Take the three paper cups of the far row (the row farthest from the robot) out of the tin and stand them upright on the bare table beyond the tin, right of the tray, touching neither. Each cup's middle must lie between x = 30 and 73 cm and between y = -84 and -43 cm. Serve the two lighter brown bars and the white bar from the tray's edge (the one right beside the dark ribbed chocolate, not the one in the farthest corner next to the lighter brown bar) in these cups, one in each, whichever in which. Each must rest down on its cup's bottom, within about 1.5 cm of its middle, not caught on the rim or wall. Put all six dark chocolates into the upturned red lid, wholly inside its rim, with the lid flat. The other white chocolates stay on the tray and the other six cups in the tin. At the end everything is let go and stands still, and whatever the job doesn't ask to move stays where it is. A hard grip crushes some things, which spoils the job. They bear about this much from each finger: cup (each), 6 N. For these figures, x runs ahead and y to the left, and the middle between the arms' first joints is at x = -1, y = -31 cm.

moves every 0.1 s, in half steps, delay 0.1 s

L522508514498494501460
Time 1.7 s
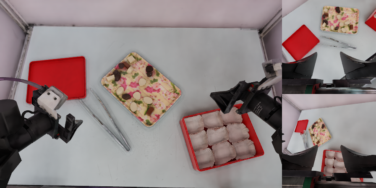C571 R565635299455543578587538530085 L447642283546560565581501442084

L545516530497488500460
L565522547497482500462
L569520561499474498489
L562514571502466496493
R503508491497502500460 L561502577507464495500
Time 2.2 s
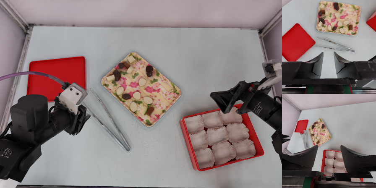C571 R565635299455543578587538530085 L457649286542567562583500444036

R506518481494502499460 L564486585513462494500
R508524473492504499460 L570476590514464492500
R508530463490504500467 L574472592516464491500
R510530459490504500472 L575474589513464491500
R512530458489504498486 L572478586513464491500
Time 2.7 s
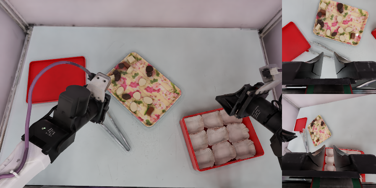C571 R565639296455547576588540526021 L470656295530570564590500457036

R512536455487504499500 L574482585510464490500
R512540450486502498500 L576484581510464490500
R514544446486502498500 L575486579510466490500
R513544445485502496500 L575490577509466491500
R511544446486502498500 L573494573507466493500
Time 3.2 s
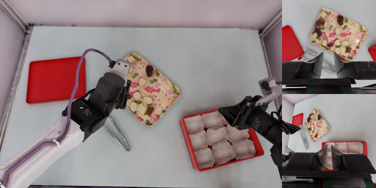C571 R568647288458554573588543519014 L485660307520570568596500472036

R509544447486502498500 L570498568504466495500
R509548450484502499500 L566504564502466496500
R508550453483502497500 L563510559500466497500
R506550457483502497500 L560512558499466498500
R503548462486500498500 L552518554498468501500
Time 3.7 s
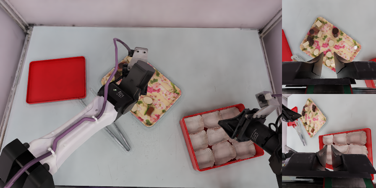C571 R570655279460561568589544512014 L500664320510570570599498487036

R501540470491500497500 L543518548498470501500
R500532478492500496500 L531516537498474501500
R499526484495500496500 L522512528500478503500
R499520488 L517506525501480502500
R500520493496500498500 L512504521501484502500
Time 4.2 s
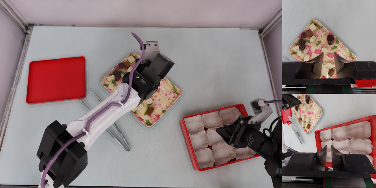C571 R570662274462567564589545507014 L509670328501572569600498500036

R499516498 L509502516501486502500
R498512504 L503504515501486502500
R495514503499500498500 L502502513504488502500
R492516506 L503502515504488502500
R490516507497500500500 L503502515504488502500
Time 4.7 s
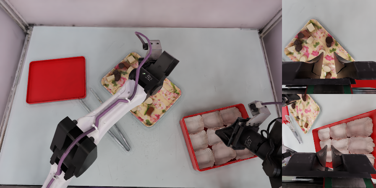C571 R570665273463569562590544505014 L510673330497573568600499505036

R493514507 L506496515504490499500
R495508506 L502494510504492499500
R495504506 L499490506504494502500
R493502505 L500486507506494501500
R493502505 L500486507506494501500
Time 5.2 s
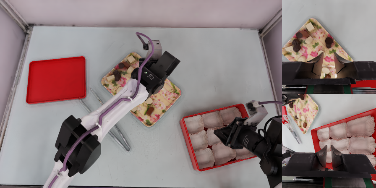C571 R570667273463570561590544504014 L511675331496574568600499507036

R493502505 L501486509506494501500
R495502503 L502488506504496499500
L501494504
hold
hold
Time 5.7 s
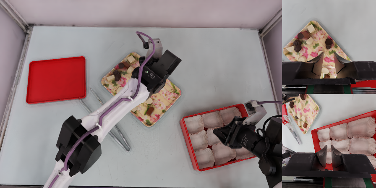C571 R569667274463569562590544505014 L511673332494572569600499509036

hold
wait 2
R491518509
R484536516
R478548525
R482548530
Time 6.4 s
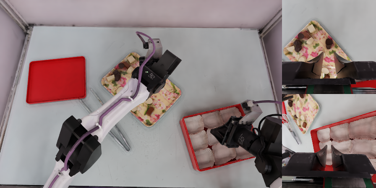C571 R567671274462570560590544505014 L511673332494572569600499510036

R486534536507504500500
R490524538510504500500
R495514531512504499500 L497518507
R497508524509504499500 L495530513501500502500
R500502517509502499500 L493536515
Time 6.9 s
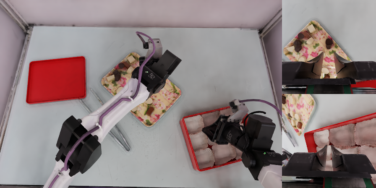C571 R564680277461571559589545505014 L511673332494572569600499510036

R499500520506502498500 L498540514
R501500519 L496538515
R500502517 L493536515
R501500516 L490534514
R500496517 L489530515
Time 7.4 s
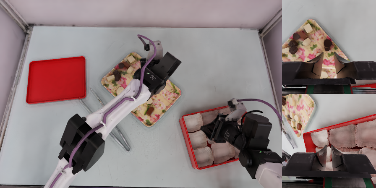C571 R563681279462570560589545505014 L512678334494572569600499510036

R501494519 L487530516
R500492522 L487530516
R502492523 L489530515
R503488522506502498500 L489524512
R503486522506502498500 L492516510
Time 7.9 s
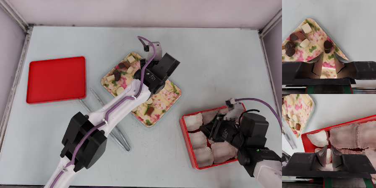C571 R562683279462571559589545504014 L512682335494572569599499510036

R503482522509502499500 L492510510
R505482521509500499500 L491508509
R505482521509500499500 L491508509
R504484519507500500500 L491508509
R504484519506500498500 L492510506
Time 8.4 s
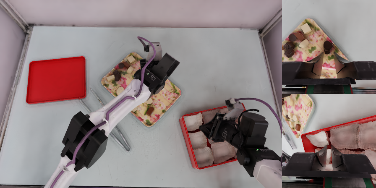C571 R562683280462571560589545504014 L512682336494571570600499510036

R503488515 L492510503
R503496505 L496508498
R501504494 L502504496
R501508492 L504502495
R501508492 L505500497
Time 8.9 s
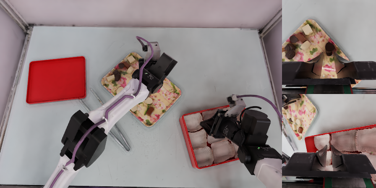C571 R563680283462568562590544506014 L510683337493571570600500510036

R501508492 L505498497
R501508492 L503498498
R501506492 L503498498
R500506493
R500506493
R500506493
R501506494
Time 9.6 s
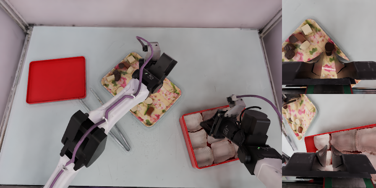C571 R563680283462569562590544506014 L510684337494572569600500509036

R499504496
R499504496
R499504496
R500504497
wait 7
R497498502
R493498505501502502500
R495498506
R495498511501504502500
R493498515
R494496519503506500500
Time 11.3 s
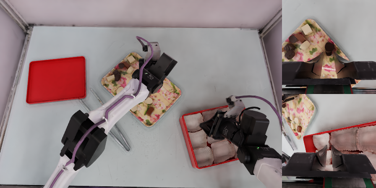C571 R562682282462570561589544505014 L510684337494572569600500509036

R495494518
R498490518504504499500
R498488518506504501500
R497488517506502501500
R497488517506502501500
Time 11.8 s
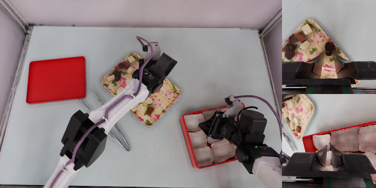C571 R562682282463571560589545503014 L510684337494572569600500509036

R497488517507502500500
R497488517507502500500
R499488516
R501488512
R500490507
R499492506
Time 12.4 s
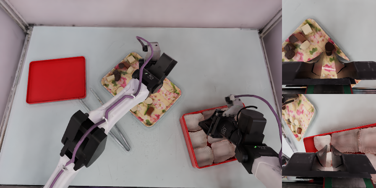C571 R562682283463570562590544503014 L510684336494572569600500509036

R499492506
R499492506
R501494504
R500496503
hold
hold
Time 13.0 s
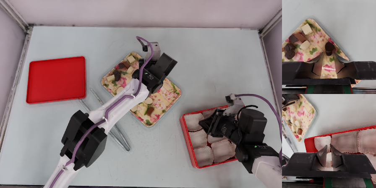C571 R562681284464569563590544503014 L510684336494572569600500509036

hold
R500498500500500500492 L500498500500498500482
R500498500500500500492 L500498500500498500482
L501498502500498500486
L502496503502498499495
L501498504502498499495
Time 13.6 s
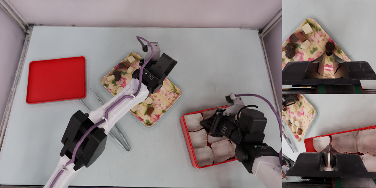C571 R562681284464569563590544503003 L510683336493572569600500509022

L500504503
R505476494 L500478497500500500506
R511454492 L504452492
R515432487 L503418491
R517426479 L501392487
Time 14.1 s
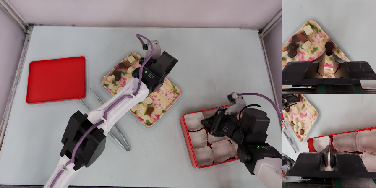C571 R562676285464568564590544504003 L510680336493572569600500510022

R518434473491498501500 L475400481
R515444470487498502500 L447420473
R511460485484496501500 L416450466495500503490
R509472499483496500500 L406460470
R506490501484494501500 L424466492
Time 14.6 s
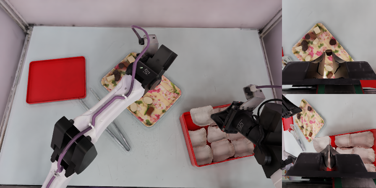C571 R566657287466565568590543505003 L503667330491574567599502510022

R503510522484494501500 L426470503507502495490
R501524536484494501500 L430476500508504494490
R499524554486494500500 L424486489505506497490
R501520565490496500500 L418480491507506495490
R501514568494496499500 L416474498510506493490
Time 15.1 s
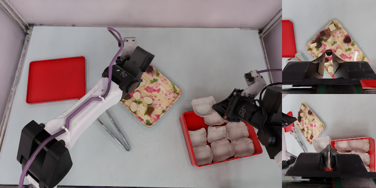C571 R567657295465568564590543503003 L488667328489575566599503513022

R499514572496496498500 L413478495510506493490
R498514550498496497500 L441480500508508494490
R499514554 L443484498509508496490
R501514558 L441488495508510497490
R501514575497498495500 L423496483505510497490
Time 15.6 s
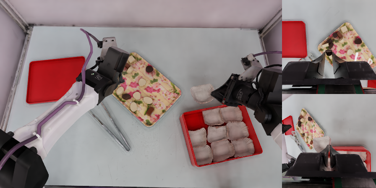C571 R567656307465569564590542504003 L473665327490573567599501513022

R502520555497498495500 L437488493505508497490
R501524550495498496500 L437484497508506497490
R501526550495498496500 L438488495508508497490
R502522569495498496500 L423500483506510498490
R501526550493496497500 L436498489503508498490
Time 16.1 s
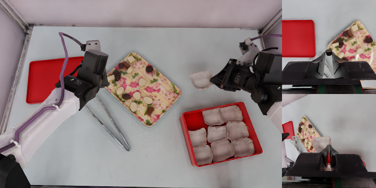C571 R567655323466567566591541505003 L457666323490574567599501513022

R500536542491496497500 L435496494506508498490
R500544539489496495500 L439498496508510497490
R499546552489496495500 L425508487506510498490
R499546537489496495500 L437504490506508498490
R500554524489498495500 L443506498509510499490
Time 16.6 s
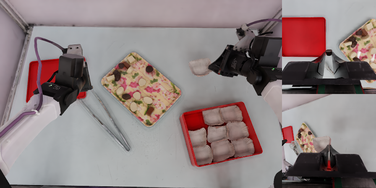C571 R567657334466567566591540506003 L444668322489574566599501515022

R501556516491498497500 L456510504509512499490
R501554519492498496500 L455518502506512498490
R500552522493496497500 L453516503506508498490
R500546522495496496500 L461512503506508498490
R500534514 L481508501506510498490
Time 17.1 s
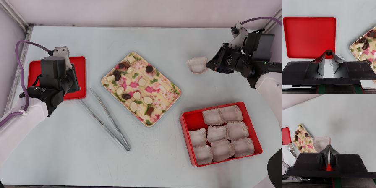C571 R567662338467570564592539504003 L433670322489574567599501515022

R499534508 L491514501506510498490
R500538503 L497518502504510499490
R500542503 L495522503504508499490
R500550500495496496500 L492526503503508500490
R499556496495496496500 L492532503502506499490
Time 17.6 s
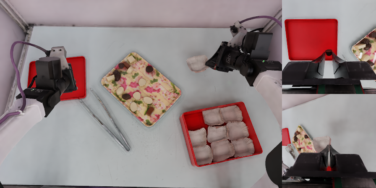C571 R568663340467569565592539505003 L431671323491572569599500513022

R500558493493498497500 L491540501500506500490
R499556491493498497500 L492538499499506498490
R499554491493498497500 L495532496500506500490
R498552490492498499500 L497524495500506500490
R498550487491496497500 L499522496500506500490
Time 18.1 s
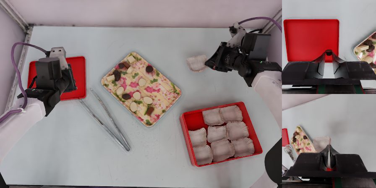C571 R568665341467568565592539506003 L430673324491572569599500514022

R498550487491496497500 L498522494500506500490
R498550487491496497500 L498522494500506500490
R498548487491498497500 L498520494497506500490
R498544487492498499500 L499512498
R499530488493498500500
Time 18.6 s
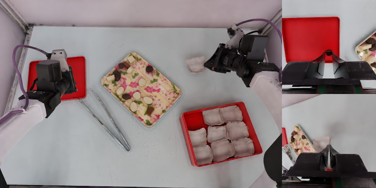C571 R567669340467570564592538506003 L429676323492572569599500512022

R500510497
R501494502 L503496500
R501490502
R501490502
R501490502
R500492503
R501492502
R501492502
R501492502
R501492502
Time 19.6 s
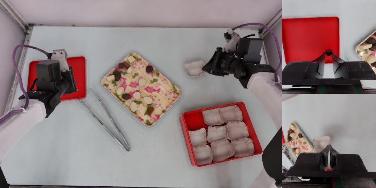C571 R567672339467572561592538505003 L430676324493572569599500510022

R502492503
R502492503
R502492503
R501494502
R500494503
R500494503
R500494503
R501494502
R501494502
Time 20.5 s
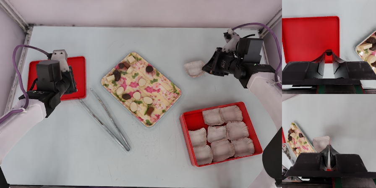C571 R567672339467572561592538506003 L430676323493573568599500510022

R501494502
R501510502
R501528502 L500496503
R501528502
R500538497 L499508506
R499550488494502499500 L500518510
R500556486492502499500 L499526513
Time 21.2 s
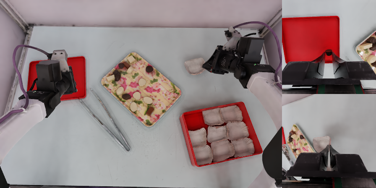C571 R567671341467569565592538507003 L430677323493573568599500510022

R500560483490502500500 L499532516
R502552486490502500500 L499530516
R502556486490502500500 L499528516
R503560483488502501500 L497524517
R502564482487502499500 L497526519
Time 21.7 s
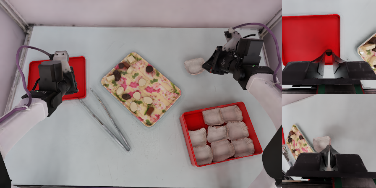C571 R567672342467567566592537508003 L430680324493573568599500510022

R501568480486502500500 L497528519
R501568480486502500500 L497526519
R502564479486502500500 L497518517
R501560480487502499500 L496512515
R501556480487502499500 L496508515
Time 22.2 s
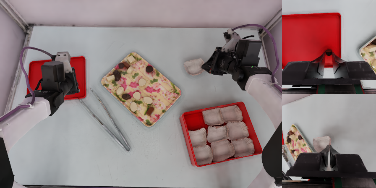C571 R567673342467568566592537508003 L430682325493574567599500510022

R501556480487502499500 L496508515
R503556481487502499500 L496508512
R502552482487502499500 L496510512
R504536488490502500500 L495508511
R502512496 L496504508
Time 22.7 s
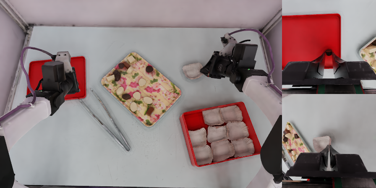C571 R567680339467571562592538506003 L430683326493573568599500510022

R503496500 L497498507
R501492502 L499496506
R501492502 L501496504
R501492502
R501492502
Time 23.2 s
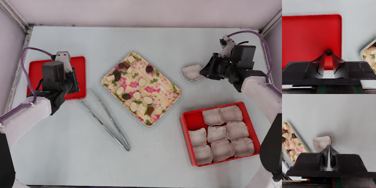C571 R567681339467572562592538505003 L429684327493572569599500511022

R498492501
R498492501
R500492503
R501492502
R501492502
R501492502
R501492502
R500492503
R498492501
R500492503
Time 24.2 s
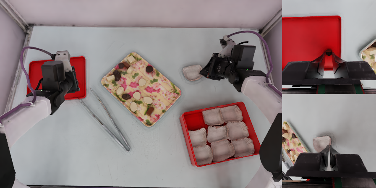C571 R567681339467572561592538505003 L429683327493572569599499511022

R500492503
R500492503
R500492503503500500522 L500502497500500500514
R501494504503500500522 L500502497500500500511
R501492504503500500516 L500502497500500500509
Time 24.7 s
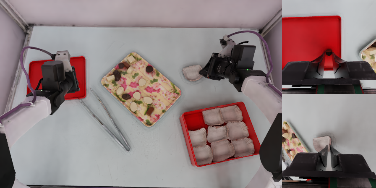C571 R567681339467572561592538505016 L429683327493572569599500511027

R500492503
R500494503
R500494503
R500494503
R508474501 L501478492
R516452501 L505452487
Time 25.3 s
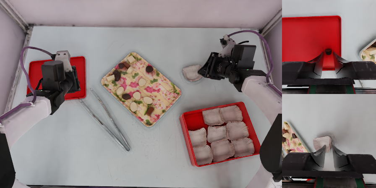C571 R567681339467572561592538505024 L429683327493572569599500511032

R518422502501498492500 L512420479498506501500
R522402500500496483500 L520386479501512502500
R516414477499494474490 L549392493503518500511
R511440453494494467490 L574416502503522500511
R506470432489496466492 L597456499497524500509
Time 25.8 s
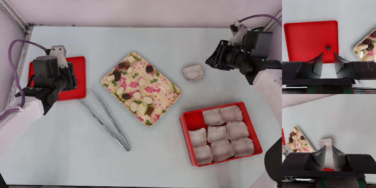C571 R571662342472569566595532506018 L431671326495571570600500507038

R492498418485494464500 L606484495491524501500
R484520407482494464500 L601492498491522501500
R482534401480494465500 L595496507493518500500
R484536399482496464500 L594500505493518500500
R486536403486496463500 L594502505494518502500
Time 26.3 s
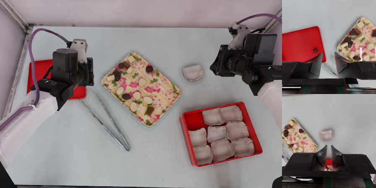C571 R569654329483574565599515508014 L450666328506572569600500492043

R487536404488496462500 L595500507494516502500
R485538405490496461500 L598498507496516501500
R488538409490498461500 L596498509496516501500
R489540410490498461500 L592498506494516502500
R492540411490498461500 L594500505494516502500
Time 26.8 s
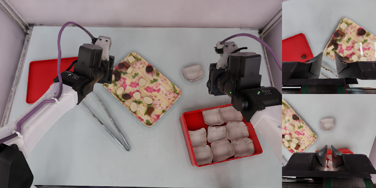C571 R563654312495576564599497511014 L468666331514573567598501478043

R493540410491500460500 L594500505494516502500
R496542407490500461500 L593502504494516502500
R498544406489502459500 L594504503494516502500
R499546408489504459500 L594506503494518502500
R502550408489506459500 L594506503493518500500
